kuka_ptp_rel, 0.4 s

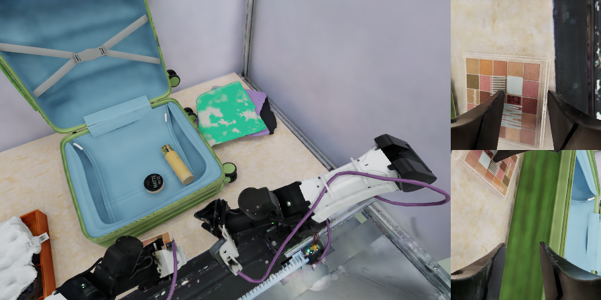R joints 71 41 7 10 3 -64, 128 -59 108, 33 85 -40, 55 17 82, 39. L joints -62 63 16 -1 9 34, 111 82 25, 16 -65 -74, -96 6 -26, 46. Camera -114 3 753, 52 -29 -80, -49 -87 0

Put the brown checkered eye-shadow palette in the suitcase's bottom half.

R: GRIP(37.5)
L: PTP_REL {A1 1.16, A2 4.89, A3 1.90, A4 3.98, A5 -2.21, A6 -0.59}
L: GRIP(45.5)
